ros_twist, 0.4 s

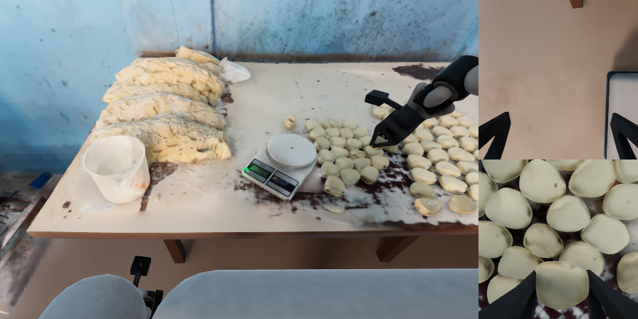R 562 -337 73, 25 21 -95, 65 -76 0, 42. L 238 339 -227, 32 22 -92, -2 -97 -24, 89. Base. Camera 62 60 515, 70 -1 -72, -1 -100 0

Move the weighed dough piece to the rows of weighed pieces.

right_twist: {linear: {x: -0.020, y: -0.208, z: -0.045}, angular: {x: -0.03, y: 0.02, z: -0.05}}
right_gripper: {position: 0.040}
left_twist: {linear: {x: 0.000, y: 0.000, z: 0.000}, angular: {x: 0.00, y: 0.00, z: 0.00}}
left_gripper: {position: 0.089}
cmd_vel: {linear: {x: 0.000, y: 0.000}, angular: {z: 0.000}}
